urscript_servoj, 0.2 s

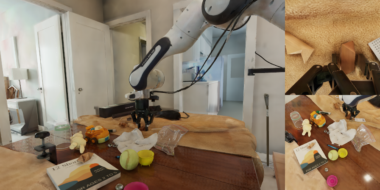R joints -5 46 -4 -89 4 135 -109, 694 -100 19, 0 0 -100, -99 -16 0, 43. Camera 200 554 297, 60 -80 -11, -80 -60 -3
servoj([-0.0842, 0.8021, -0.0719, -1.5514, 0.0704, 2.3516, -1.9034])
rq_move(133)

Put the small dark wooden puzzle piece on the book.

rq_move(146)
